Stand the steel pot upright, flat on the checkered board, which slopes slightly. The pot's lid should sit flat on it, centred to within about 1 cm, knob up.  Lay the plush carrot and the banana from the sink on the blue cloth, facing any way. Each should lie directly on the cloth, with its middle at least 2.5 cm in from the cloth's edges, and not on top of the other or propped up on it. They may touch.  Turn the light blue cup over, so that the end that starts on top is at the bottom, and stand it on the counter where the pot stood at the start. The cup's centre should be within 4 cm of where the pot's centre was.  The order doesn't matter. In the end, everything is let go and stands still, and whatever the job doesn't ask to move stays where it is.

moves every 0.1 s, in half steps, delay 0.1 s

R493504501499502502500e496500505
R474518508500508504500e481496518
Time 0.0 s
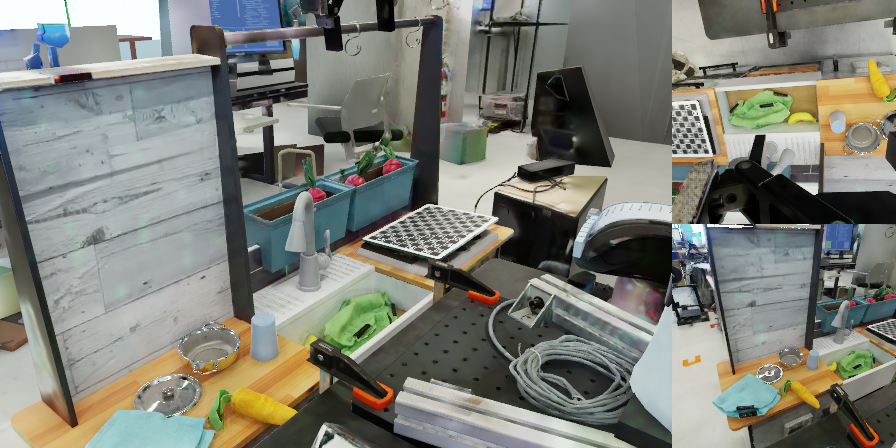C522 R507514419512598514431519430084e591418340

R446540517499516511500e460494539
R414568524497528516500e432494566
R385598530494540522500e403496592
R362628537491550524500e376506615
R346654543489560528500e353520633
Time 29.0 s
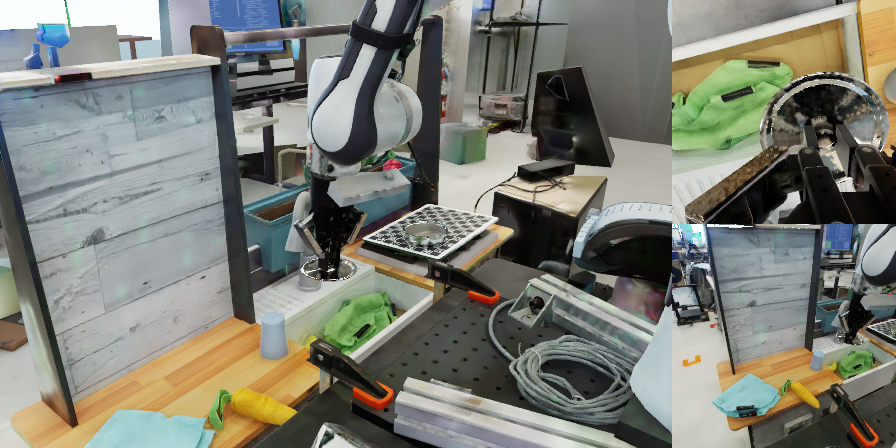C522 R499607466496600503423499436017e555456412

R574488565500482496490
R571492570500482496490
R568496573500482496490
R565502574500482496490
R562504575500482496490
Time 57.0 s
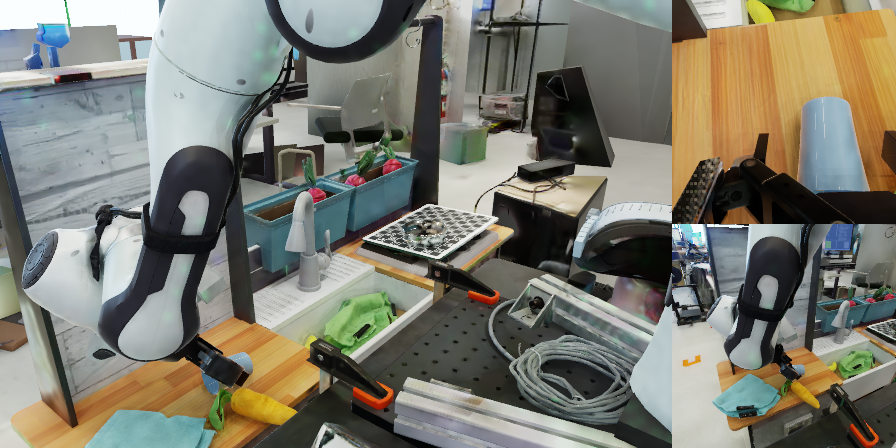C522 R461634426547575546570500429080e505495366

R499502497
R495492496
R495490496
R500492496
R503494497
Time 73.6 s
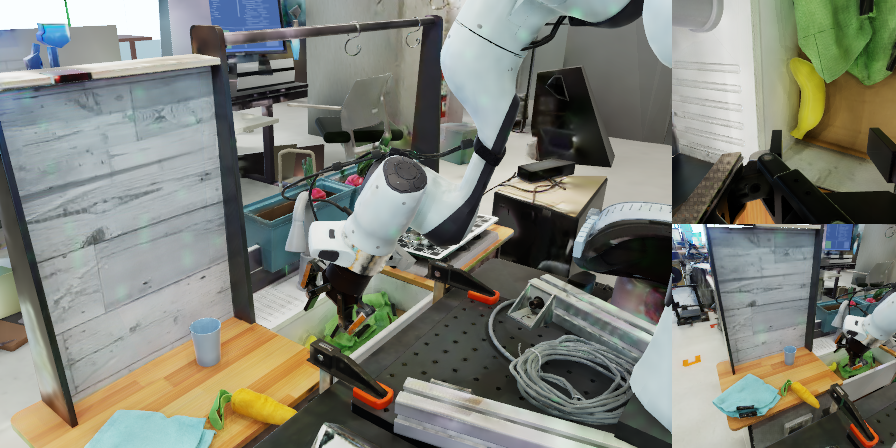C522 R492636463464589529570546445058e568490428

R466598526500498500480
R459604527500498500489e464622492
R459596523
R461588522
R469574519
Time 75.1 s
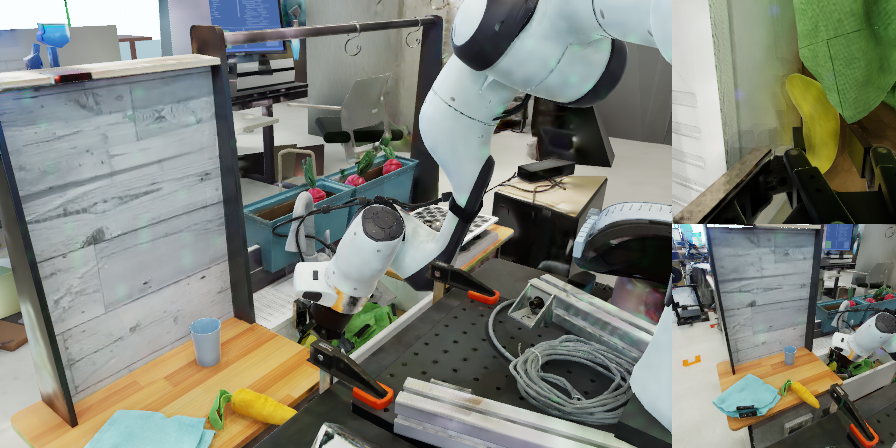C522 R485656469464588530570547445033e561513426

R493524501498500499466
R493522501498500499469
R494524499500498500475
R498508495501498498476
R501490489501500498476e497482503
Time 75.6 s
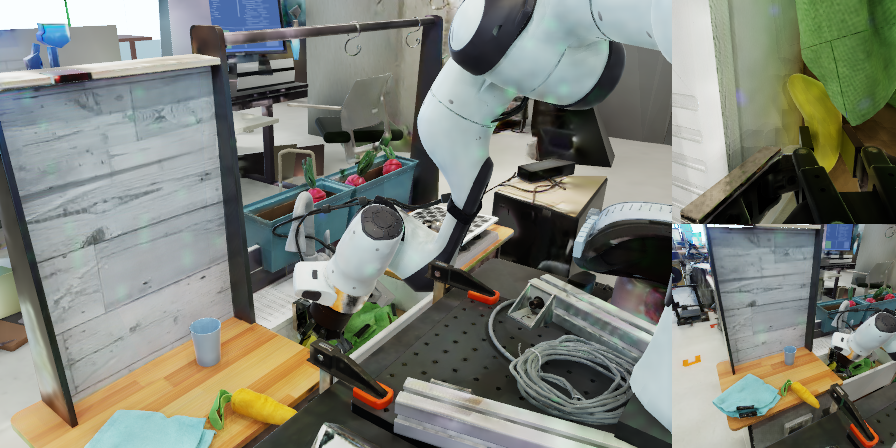C522 R485656469464589529569546445023e560513425

R506466483501500498476
R509442476
R514418469
R520400472
R528392473
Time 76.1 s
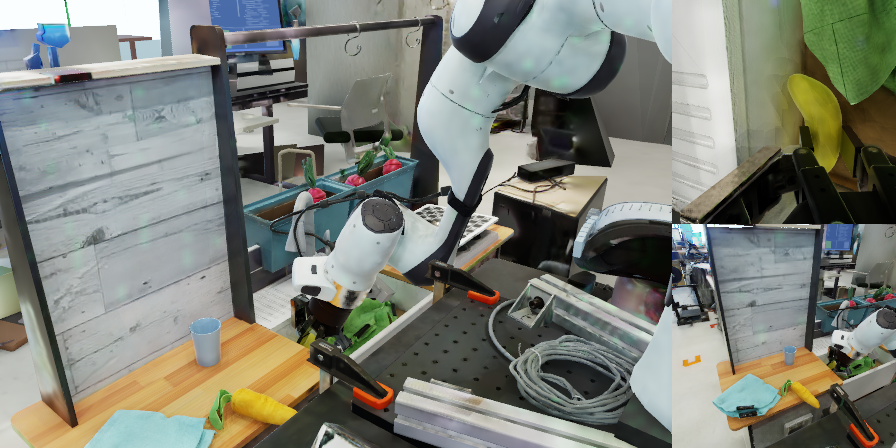C522 R484652467463589527570546445023e561509426

R533390471
R533402471
R529416471
R524440476
R519460482505502498490e526450501
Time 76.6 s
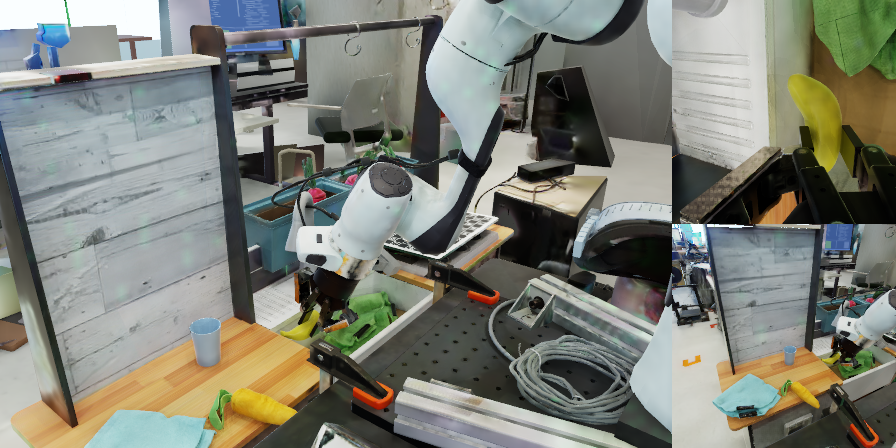C522 R487638464463589527570545445023e564494428

R515474487505504498490e523466502
R511482490
R510484493
R508484497
R505482498
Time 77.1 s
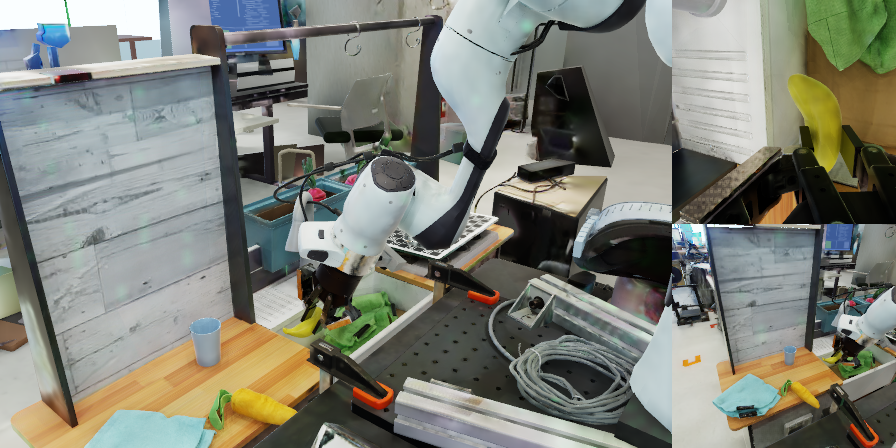C522 R488636462464589528569545444023e566490428

R505486498
R503490499
R503496499
hold
R498504499
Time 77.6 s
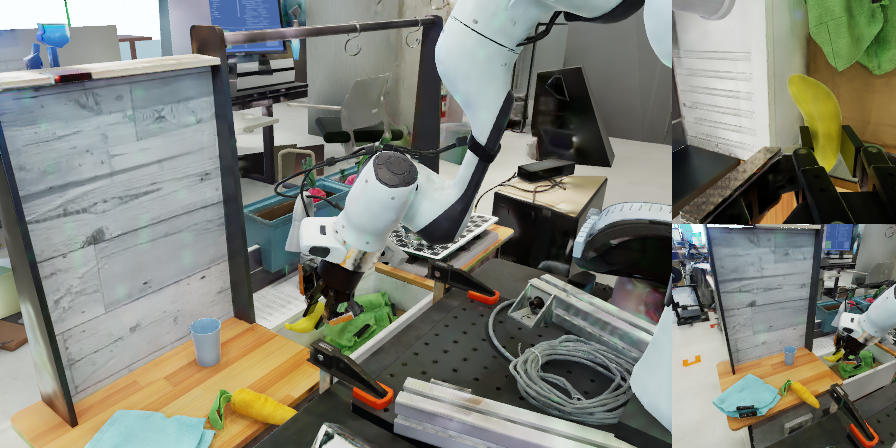C522 R489633462465589529570546445023e567487428

R497506501
R497504501
R497504501
R497504501
R497504501
R497504501
R497504501
R488498488499496502490
R479492473499494502490
R465482451499490502490
R459474432500488500490
R456466423501486498490
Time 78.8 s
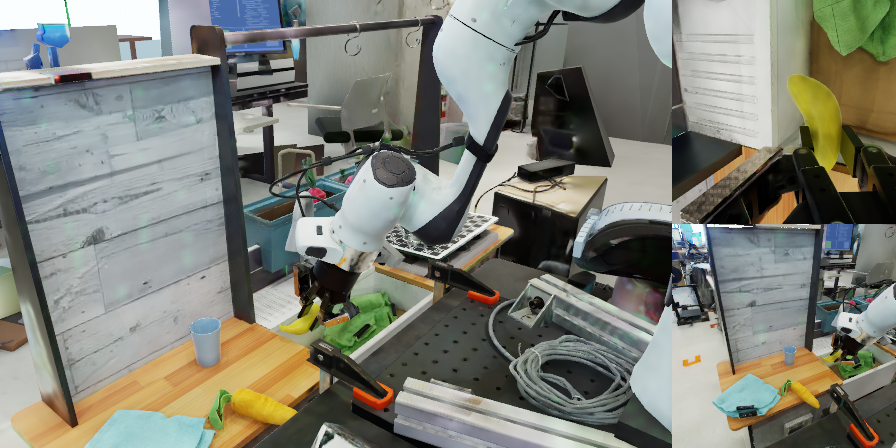C522 R485632457462588527571547447023e566486427

R457460421502484496490
R458454423503484497490
R461450427503484497490e473444481
R465450429503484497490
R467452428504486495490
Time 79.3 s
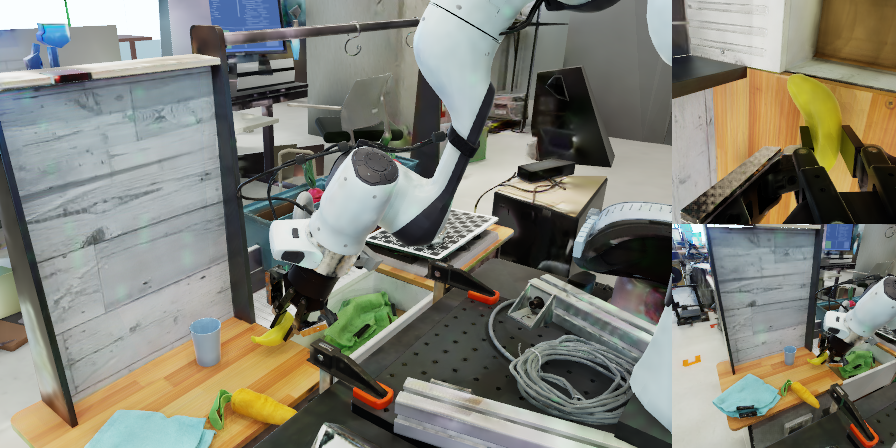C522 R475627444459588523575547453023e562483425

R467454428503486495490
R464456426503484495490
R461460427503486495490
R458462428504484495490
R456468429504486495490
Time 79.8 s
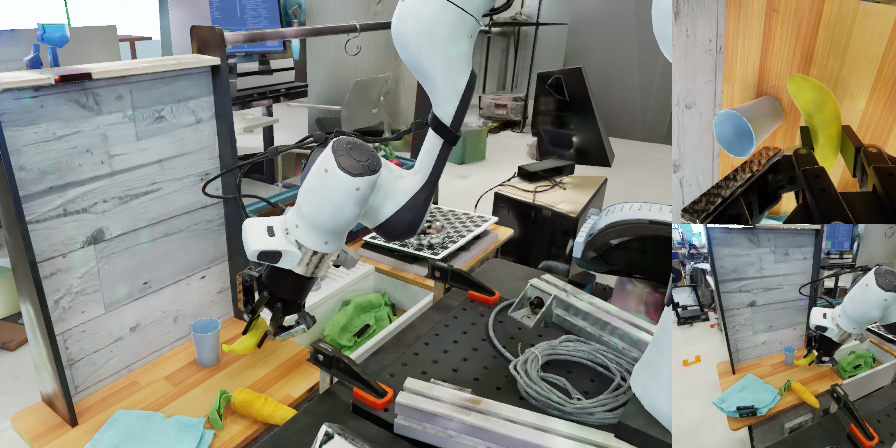C522 R467621430456588519579547461023e556477422

R455472431504484495490
R454476433503484493490
R451478433503484493490
R449482434504484495490
R448486436504484495490
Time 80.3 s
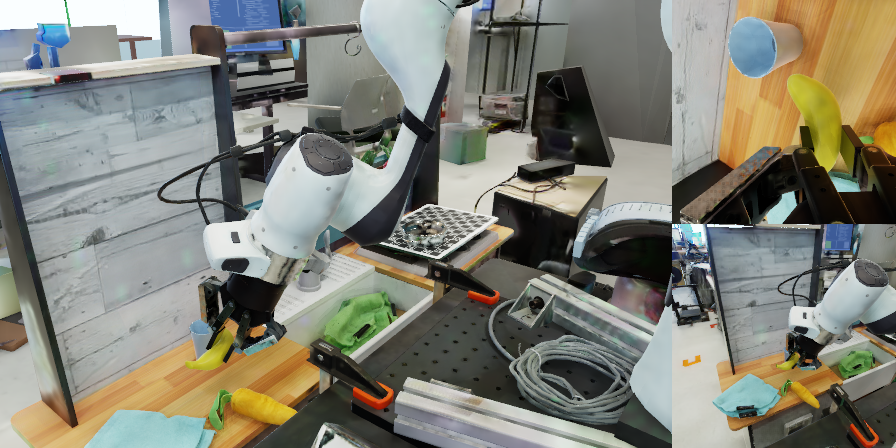C522 R455618414455588514583547469023e547475417

R444492441504484495490
R438494443504484495490
R434500447503484497490
R431506448503484497490
R430516450503484497490
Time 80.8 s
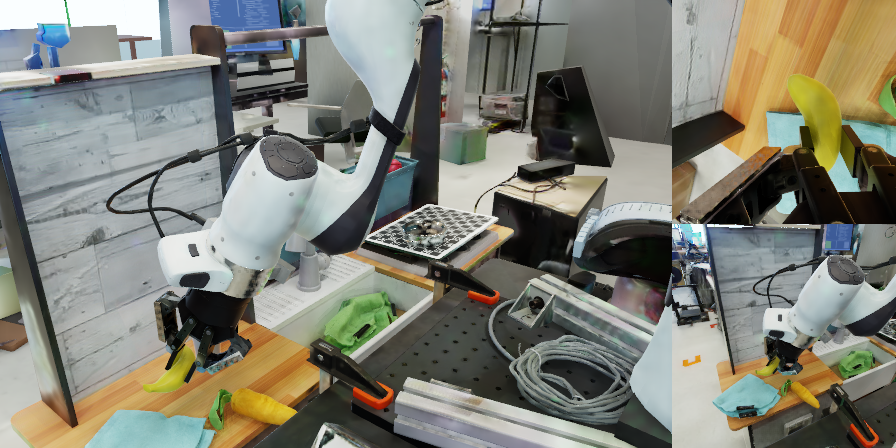C522 R444616401454588511585547478023e538475412

R429524449502484496490
R447524467502488496490
R453532472499488497490
R459538479499490497490
R467536485499492497490
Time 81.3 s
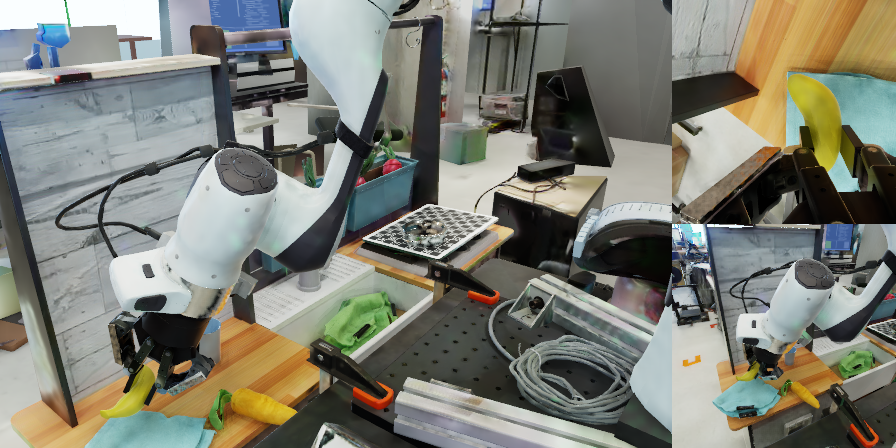C522 R436618393454588510587547484023e531478407

R472542489497492497490
R479542493497494497490
R484542497496494498490
R486536498
R487534499
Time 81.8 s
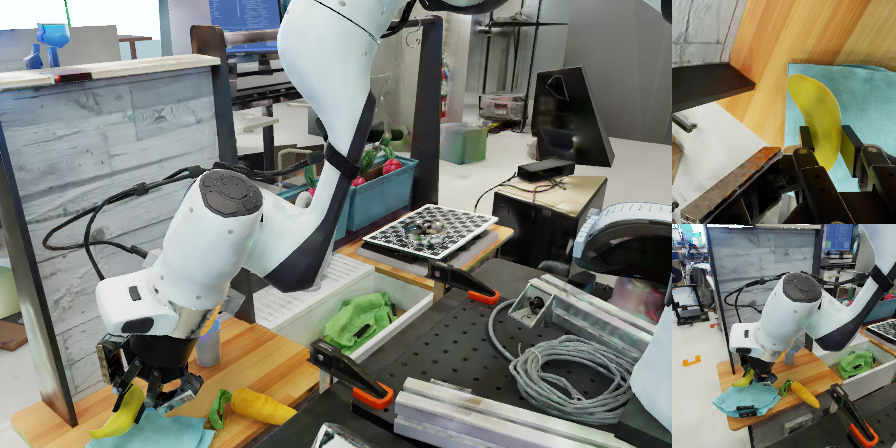C522 R433624391454589509587547486023e528484406

R489530499
R490528498
R492528498
R492524498500494500490
R491518500500494500490
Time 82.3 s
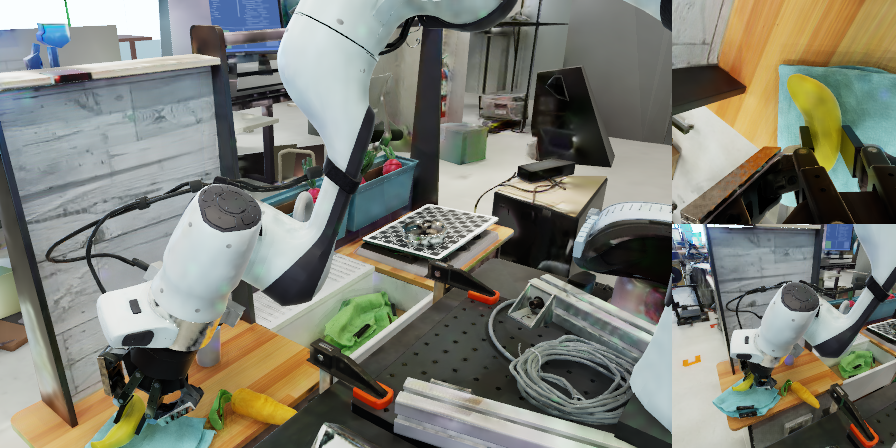C522 R432628391455589509587546485023e528488406

R491512500500494500490
R491508500500494500490
R491506500500494500490
R491506500500494500490
R494506499
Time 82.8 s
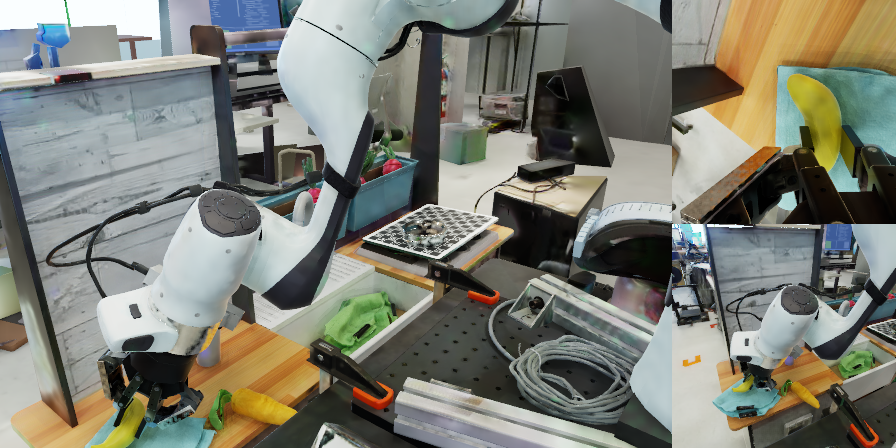C522 R432629391455589508588546486023e527489406

R496506498
R498504499
hold
hold
hold
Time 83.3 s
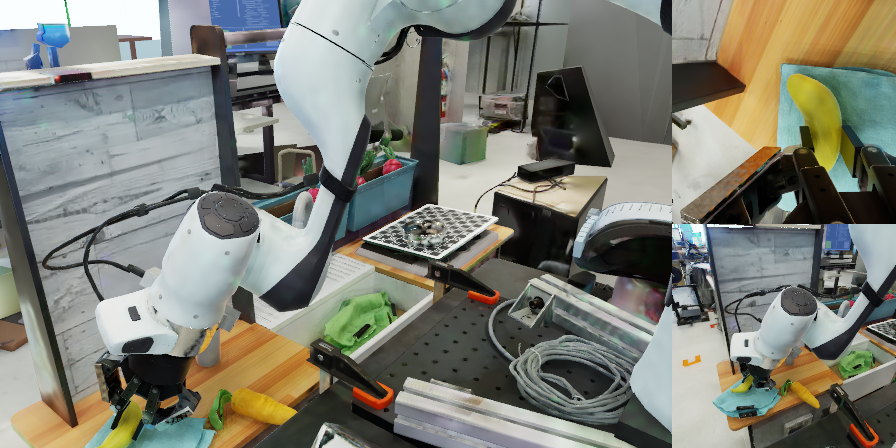C522 R431630391454589507588546488023e526490406

hold
hold
R503498499500500500519
R503498499500500500519
R503498499500500500519
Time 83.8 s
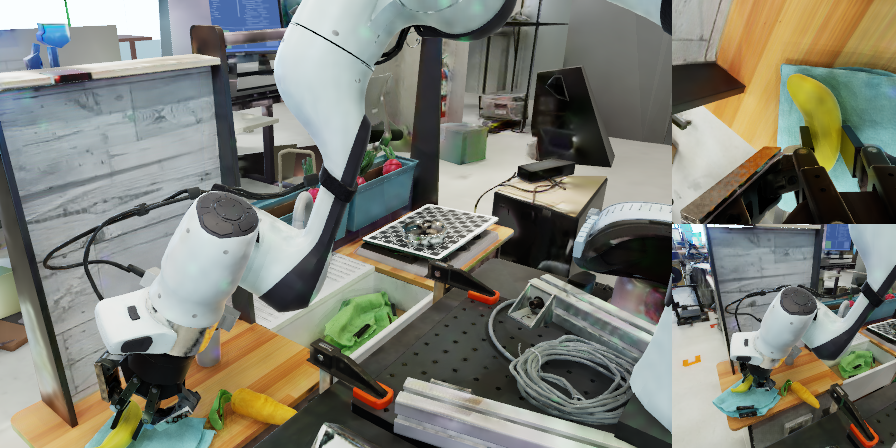C522 R431630391454589507588546487030e527490406

R503498499500500500512
R505482498
R510466498
R513442500
R517420501500504500500
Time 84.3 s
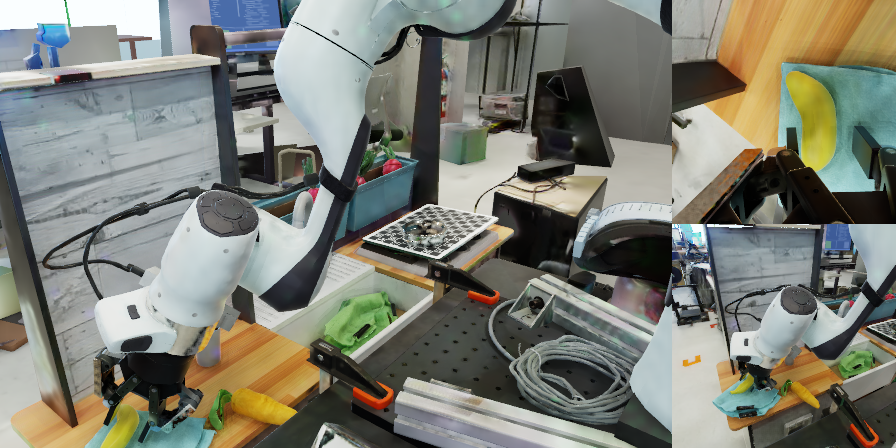C522 R431629391454589506588546487042e527489406

R514418504500510500500
R512424508500516500500
R513446506500514500500
R516466503501512498500
R518480504503508499500
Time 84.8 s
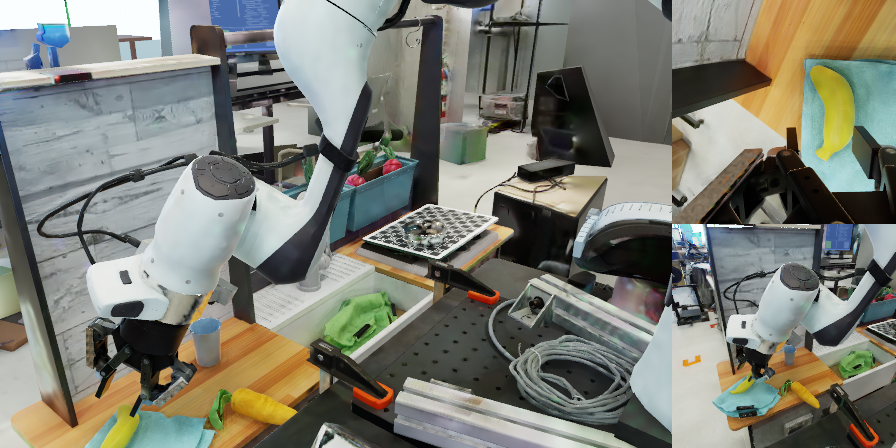C522 R430619391453588507587547484042e528481405

R518488504503508497500
R515490505503508497500
R513488506503506499500
R511488505
R507488503
